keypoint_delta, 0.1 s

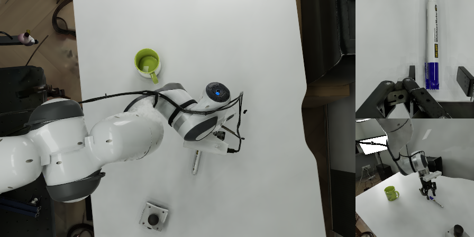R 59 1396 11, -11 91 -40, -98 -2 21, 59. Camera 1421, -1 100 7, 100 1 0

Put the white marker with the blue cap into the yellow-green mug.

R502507499506498495498501498
